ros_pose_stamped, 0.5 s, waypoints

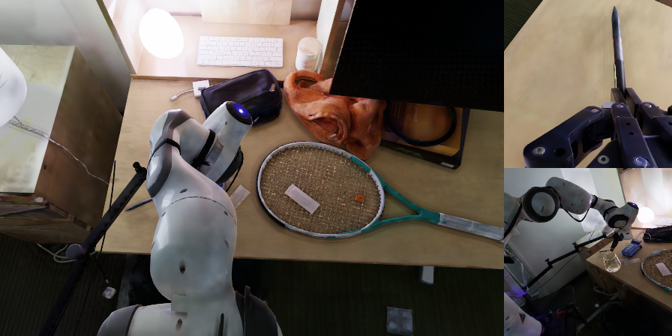R 552 412 48, -44 44 -78, 66 75 5, 8. Camera 337 71 967, 36 16 -92, 40 -92 0
pose: {position: {x: 0.5519, y: 0.4123, z: 0.0483}, orientation: {x: -0.326, y: -0.886, z: -0.139, w: 0.300}}
gripper: {position: 0.0080}

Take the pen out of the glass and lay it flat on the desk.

pose: {position: {x: 0.5552, y: 0.4184, z: 0.0228}, orientation: {x: -0.356, y: -0.869, z: -0.131, w: 0.318}}
gripper: {position: 0.0004}
